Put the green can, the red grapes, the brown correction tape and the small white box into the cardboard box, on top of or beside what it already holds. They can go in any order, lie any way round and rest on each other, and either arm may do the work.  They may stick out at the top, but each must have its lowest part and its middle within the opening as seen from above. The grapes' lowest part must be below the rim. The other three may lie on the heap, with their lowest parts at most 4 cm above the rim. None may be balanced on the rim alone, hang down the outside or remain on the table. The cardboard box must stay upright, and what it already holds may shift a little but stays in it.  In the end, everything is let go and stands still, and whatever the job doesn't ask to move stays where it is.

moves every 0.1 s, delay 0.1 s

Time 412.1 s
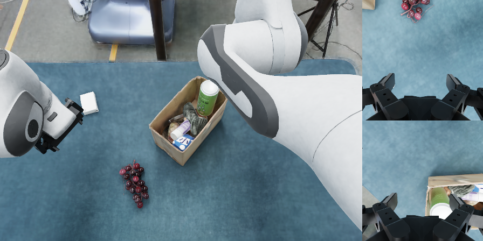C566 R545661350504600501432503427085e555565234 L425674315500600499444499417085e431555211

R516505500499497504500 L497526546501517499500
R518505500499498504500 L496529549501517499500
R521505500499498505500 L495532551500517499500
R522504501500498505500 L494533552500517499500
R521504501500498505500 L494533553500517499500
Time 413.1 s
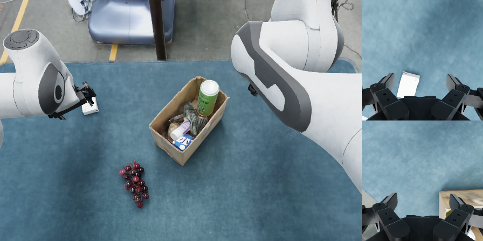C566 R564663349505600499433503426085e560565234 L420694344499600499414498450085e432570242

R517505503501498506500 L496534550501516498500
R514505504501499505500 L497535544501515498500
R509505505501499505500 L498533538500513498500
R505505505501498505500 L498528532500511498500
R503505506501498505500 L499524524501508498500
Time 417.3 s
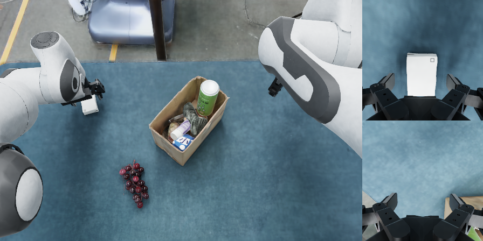C566 R574665350500600500434500425085e563567236 L418716361500600500405500470085e428591261

L499509501
L499508502
L499507502500500500460
L499507502500500500460
L499506502500500500460
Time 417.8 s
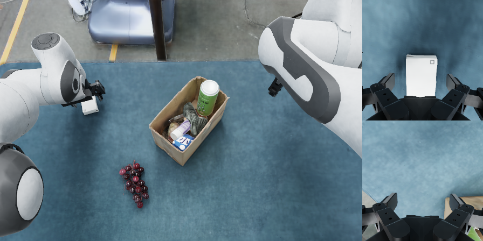C566 R574665350500600500434500425085e563567236 L418717361500600500405500470070e428591261

L499505503500500500460
L499502503500500500460
L499501503500500500460
L499502502500500500460
L499502502500500500460
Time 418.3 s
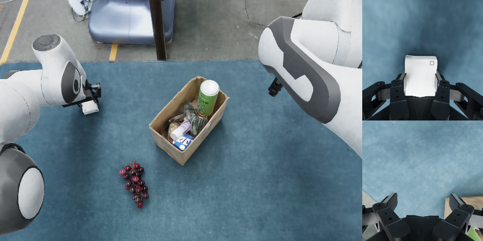C566 R574665350500600500434500425085e563567236 L418718361500600500405500470042e428592262

L499502502500500500460
L499502502
L499502502
L499502501
hold
L504487498
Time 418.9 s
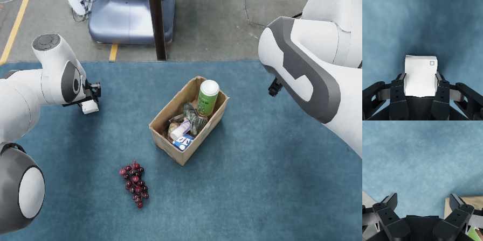C566 R574665350500600500434500425085e563567236 L418718362500600500405500470042e428592261

L508471496500499500490
L525458489500494500490
L542445480499490499490
L558438471499487500490
L548450469498489500490
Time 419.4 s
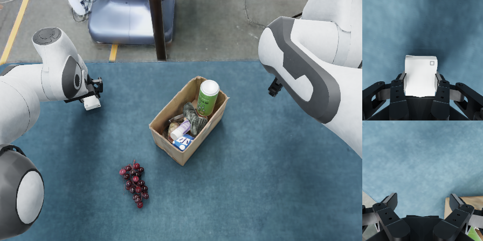C566 R574665350500600500434500425085e563567236 L425709363501600502407501464042e431588259

L548452464498489500490
L546453461498487500490
L549451459498485501490
L555446457498484501490
L558443455498484501490
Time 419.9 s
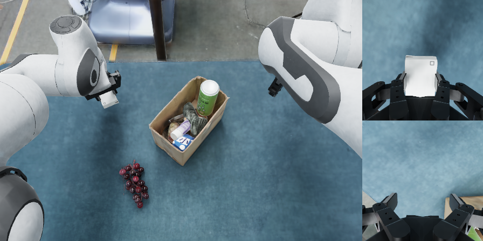C566 R574665350500600500434500425085e563567236 L445694357501600501412502452042e438577250

L539456462498488501490
L537457462499488502490
L537458462499487502490
L544454460498485502490
L551449458498485502490
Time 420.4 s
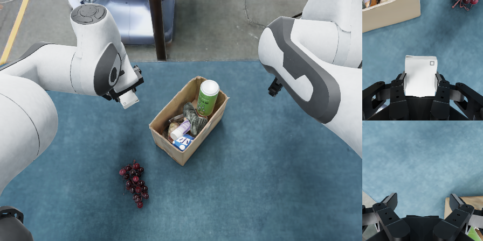C566 R574665350500600500434500425085e563567236 L463680349502600501420502440042e443570241

L549454459499486502490
L543461461499487503490
L537470463499488503490
L521480470499491503490
L521489471500491504490
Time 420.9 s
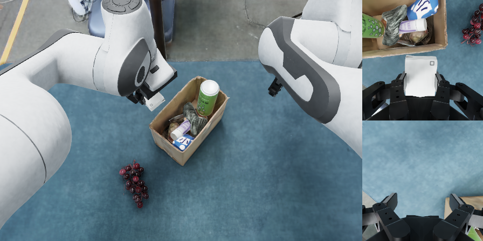C566 R574665350500600500434500425085e563567236 L483667341504600500429503430042e446565234

L523495470500490504490
L530497467500490504490
L523496471500492504490
L523502472501494504490
L523508474501495504490
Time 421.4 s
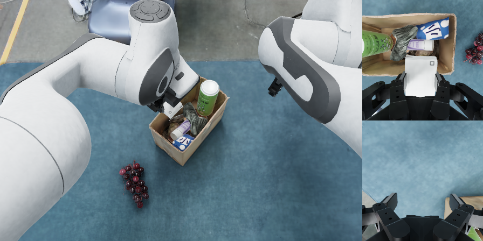C566 R574665350500600500434500425085e563567236 L495668335504600499435502424042e449565232

L525514474501495504490
L521524478502496504490
L515531482502497504490
L505525487502497504490
L498524490502498504490
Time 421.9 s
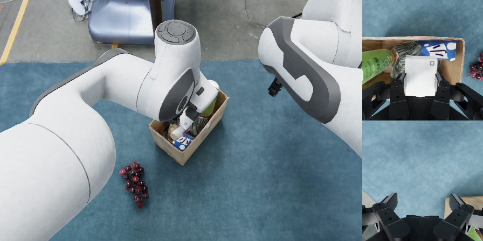C566 R574665350500600500434500425085e563567236 L504678330503600499437501422042e453567234

L495521493502498504490
L494519493502498504490
L494513492502498504490
L495511492502498504490
L495508492502498503490
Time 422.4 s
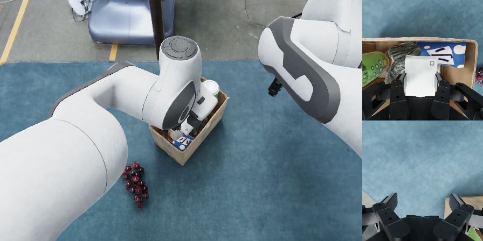C566 R574665350500600500434500425085e563567236 L504686330503600498437500422042e454569237

L495506492502498503490
L495506492502498503490
L495506492502498503490
L495506492502498503490
L495506492502498503490
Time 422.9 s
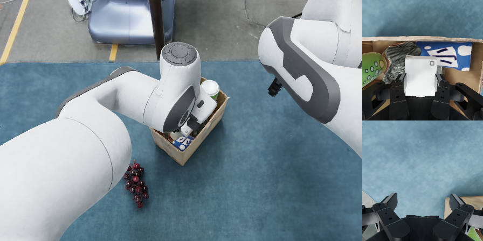C566 R574665350500600500434500425085e563567236 L504690330503600499437501422042e455571238

L495503492502498503490
L495500492502498503490
L495497492502498503490
L495496492502498503490
L496495492502499503490
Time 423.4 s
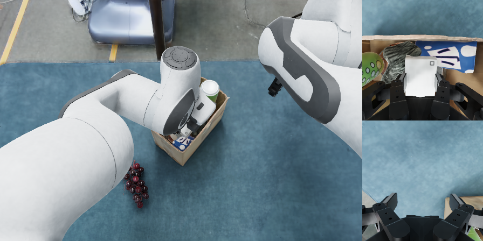C566 R574665350500600500434500425085e563566236 L504692330502600499438501421042e455571239

L497494492
L498494493
L498495495
L498497498
hold
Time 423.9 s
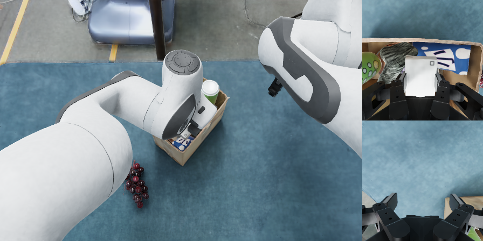C566 R574665350500600500434500425085e563566236 L503690328500600501438501421042e455570237

L499501501
L500502502
L500502502
L500502503
L500502502
L501502502
L501502502
L501502502
L501502502
L501502502
L501501502
L501501502
L501500502
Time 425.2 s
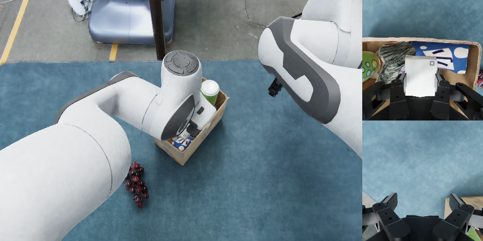C566 R574665350500600500434500425085e563566236 L503691328500600501438500421042e455569237

L501500502
L501500502
hold
hold
hold
hold
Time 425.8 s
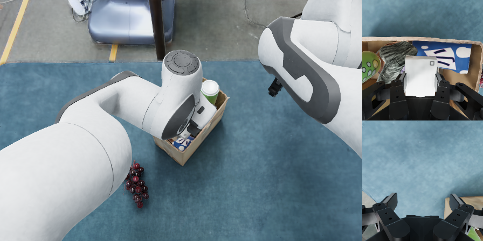C566 R574665350500600500434500425085e563566236 L503691328500600501438501421042e455570237

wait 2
L500499499499500500521
L500499499499500500521
L500499499499500500521
L500500499499500500516
hold
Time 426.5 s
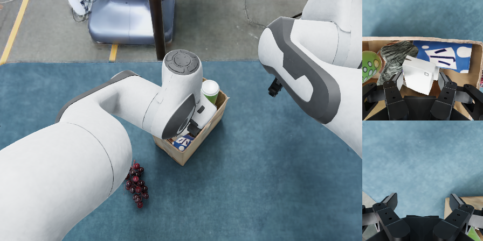C566 R574665350500600500434500425085e563566236 L503691329500600501438501421063e455570237

hold
hold
hold
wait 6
L500484499
L500469499
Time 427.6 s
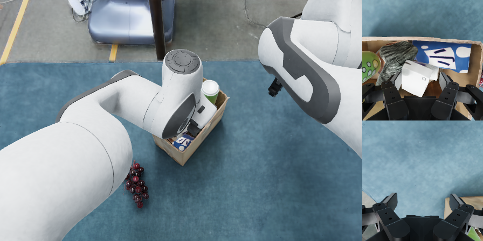C566 R574665350500600500434500425085e563566236 L503691328500600500439500421063e454569236

L494448493
L488433485
L478430473501505499522
L468433463501510499522
L461456455500513499521
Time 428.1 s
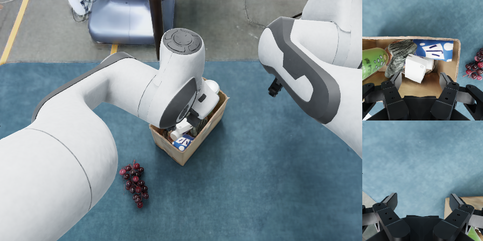C566 R574665350500600500434500425085e563566236 L501671327499600500436499424075e451564228

L457477450500513499510
L457494449500513498500
L468502459500509498500
L470504462501509498500
L469503462501510498500
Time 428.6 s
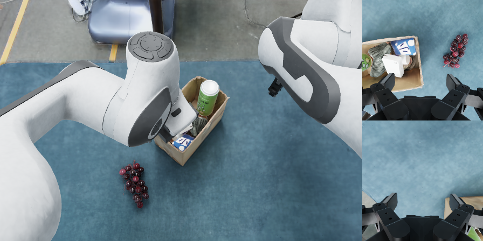C566 R574665350500600500434500425085e563566236 L488665313498600499425498434085e443556214

L466502459502512498500
L472500467502509497500
L474509468502509497500
L475519469502511497500
L475528469502512497500
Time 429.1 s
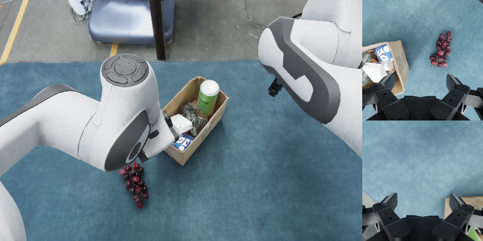C566 R574665350500600500434500425085e563566236 L479667304498600498417498445085e439554206

L476537470502511498500
L478541473502509498500
L480542475502508498500
L485530482502506498500
L485532484502504498500
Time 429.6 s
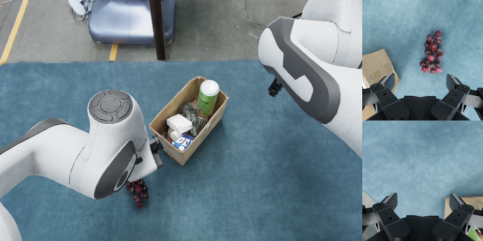C566 R574665350500600500434500425085e563566236 L473681295499600499411498455085e438554205

L486533486502502498500
L486535486
L487535487
L490525490
L491521492
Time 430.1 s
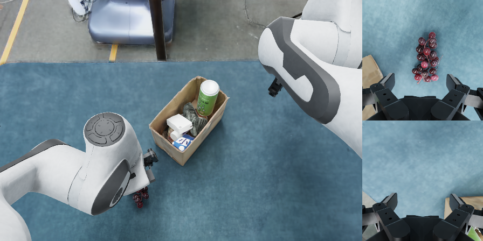C566 R574665350500600500434500425085e563566236 L469692291499600499410499456085e438554208

L492517493
L492516493
L493515493
L493514493
L493514493
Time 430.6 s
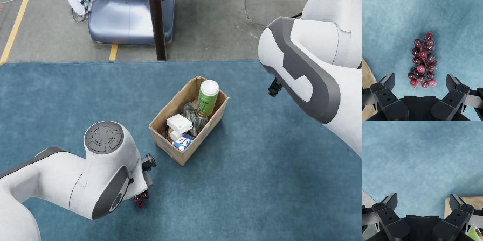C566 R574665350500600500434500425085e563566236 L468697290499600499410499456085e439555211

L493513494
L493513494
L494511494
L494508495
L495505496
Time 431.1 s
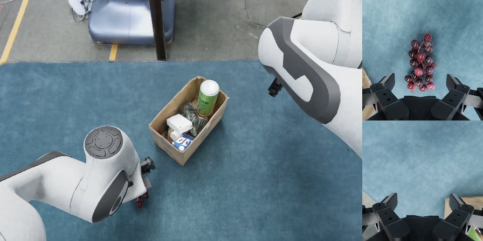C566 R574665350500600500434500425085e563566236 L467700289499600499410499456085e440555213

L496504496
L496503497
L496503496
L496503496
L497502497
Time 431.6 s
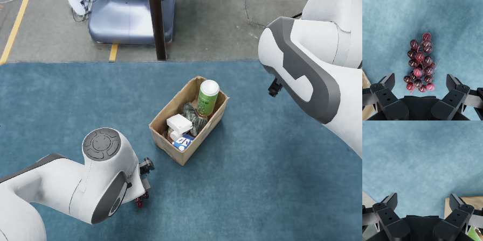C566 R574665350500600500434500425085e563566236 L466701288500600500410500456085e440556213

L500500498
L501498499
L502498500
L502498500
L501498500
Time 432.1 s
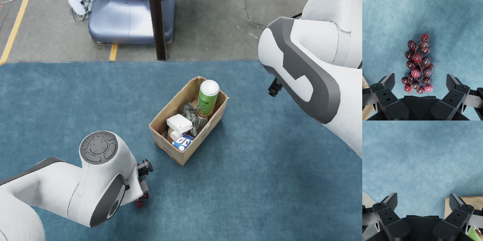C566 R574665350500600500434500425085e563566236 L466702288501600500410501457085e440556213

L500498500
L500498500
L500498500
L500498500
L500498500
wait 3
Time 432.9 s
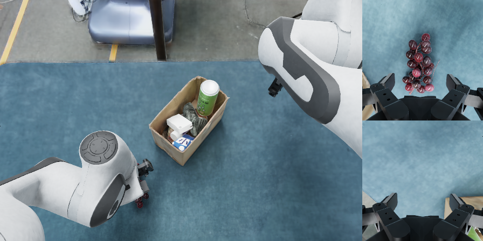C566 R574665350500600500434500425085e563566236 L466701288501600501410501457085e440556213

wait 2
L500511499
L500521499
L500533500
L501543502500501500500
L501548503
L501550504
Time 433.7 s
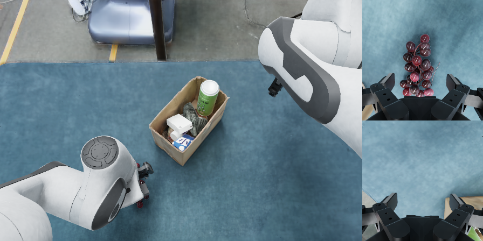C566 R574665350500600500434500425085e563566236 L466708287501600501410501457085e442557218

L501538505
L502525507
L503514509
L503508510
L503506509500501500460
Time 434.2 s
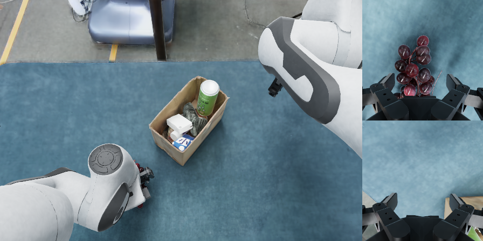C566 R574665350500600500434500425085e563566236 L465716286500600500410500457085e445561226

L502506507500501500460
L502507506500501500460
L501507504500501500460
L501506502500501500460
L500506500499501500460
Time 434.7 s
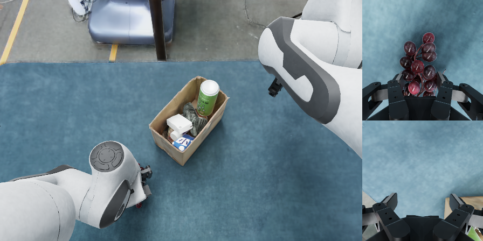C566 R574665350500600500434500425085e563566236 L466716288501600501410501457051e445561227

L500506500499500500460
L500506500499500501460
L500506500
L500506500
L500506500
L500506500
L501489501499502501490
L502472502499503501490
L507449508500511501490
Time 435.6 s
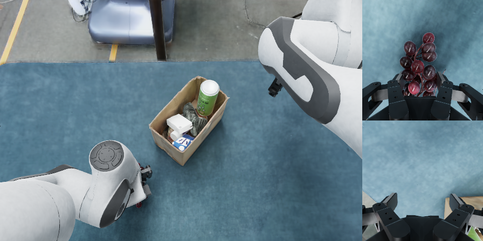C566 R574665350500600500434500425085e563566236 L466715289501600500409501458050e444560224

L511427511500518501490
L514412513501523500490
L508429507501517501490
L507430506501517501490
L507433505500519501490
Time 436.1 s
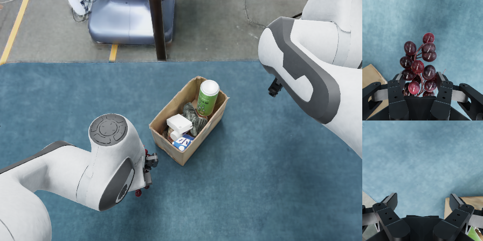C566 R574665350500600500434500425085e563566236 L472692295502600500402502479050e440555212

L509427508500523501490
L514422513500525501490
L517421516501526501490
L522435519500524501490
L525451521500521501490
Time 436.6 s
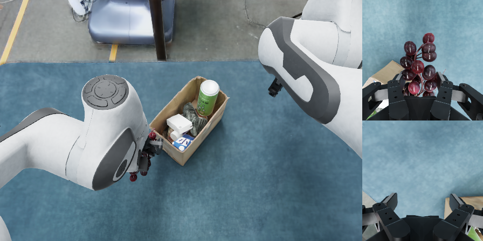C566 R574665350500600500434500425085e563566236 L479664304502600501401502514050e438554204

L526466522499519502490
L528482526499517502490
L530492530498516502490
L531498534498516503490
L524500528498512503490
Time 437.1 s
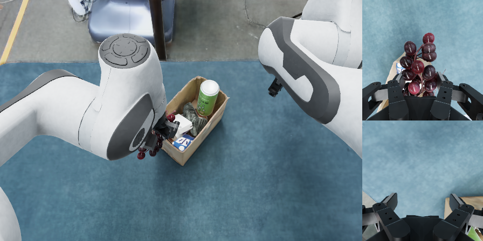C566 R574665350500600500434500425085e563566236 L489658313503600501406502535050e440555209

L525499529499512503490
L525497530499513503490
L527494533500514503490
L522493527500511503490
L522501528500513504490
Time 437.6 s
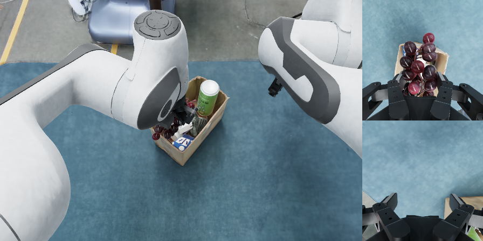C566 R574665350500600500434500425085e563566236 L500659325504600500414503551050e447560223

L521510528500516504490
L517511524500515504490
L510523517500511505490
L502531510501506505490
L497533505501504505490
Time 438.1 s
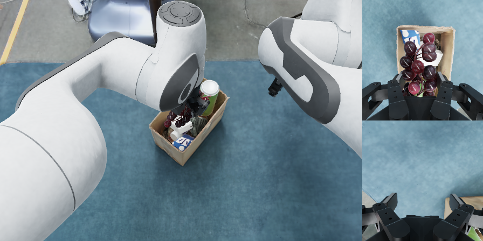C566 R574665350500600500434500425085e563566236 L507667332504600498422505563050e451565232

L496532503502502504490
L495528501503502504490
L494522500503501504490
L493513499503501504490
L493508498503501504490
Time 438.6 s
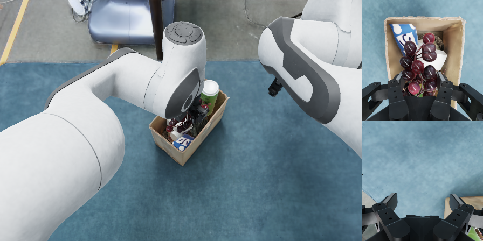C566 R574665350500600500434500425085e563566236 L507680333504600497423505563050e453570237

L493506499503501504490
L493505499503501504490
L493505499503501504490
L493505499503501504490
L493505499503501504490
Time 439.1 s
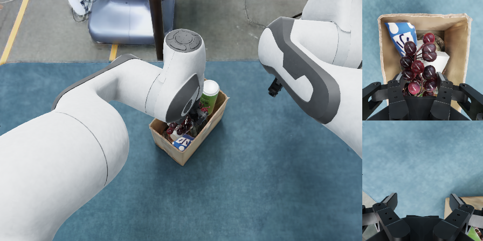C566 R574665350500600500434500425085e563566236 L507684333504600497423505564050e454571239

L493505499503501504490
L493504499503501504490
L494501499503501504490
L493499499503501504490
L493498499503501504490e495496496
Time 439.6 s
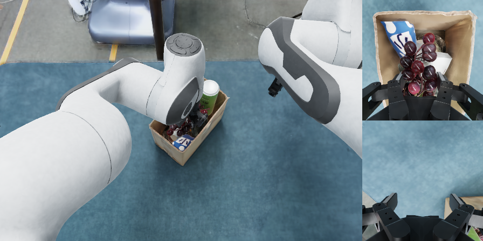C566 R574665350500600500434500425085e563566236 L507687333504600497423505564050e454572240

L493497499503501504490
L493497499503500504490
L493497499503498503490
L493497498502498502490
L493497498
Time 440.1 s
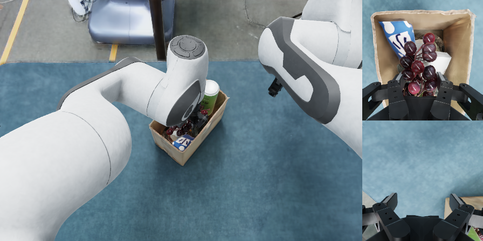C566 R574665350500600500434500425085e563566236 L507687333501600499424502565050e454571240

L493497498
L495497499
L497497500
L500498500
L502499500
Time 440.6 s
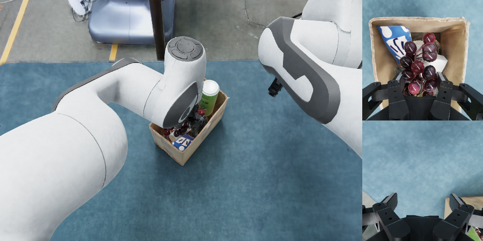C566 R574665350500600500434500425085e563566236 L505686332500600500423500564050e453571239

L503499500
L503500500
L503500500
L503500500
L503500500
L502500500
L502500500
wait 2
L501500500500500500526
L501500501500500500526
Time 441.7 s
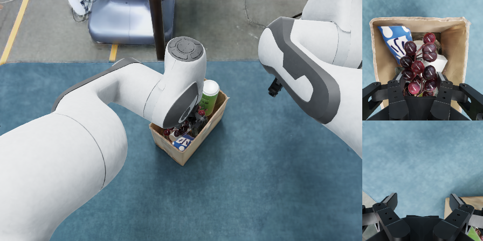C566 R574665350500600500434500425085e563566236 L505686332500600500423501564050e453570239

L501500501500500500526
L501500501500500500521
L501500500500500500509
hold
hold
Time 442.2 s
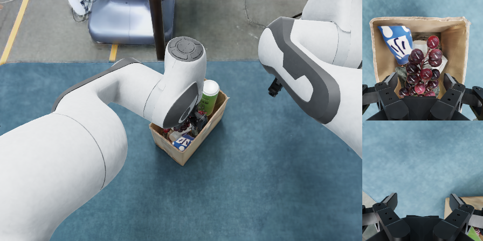C566 R574665350500600500434500425085e563566236 L506686332500600500423501564076e453570239

hold
hold
hold
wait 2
L500487500
L500474500
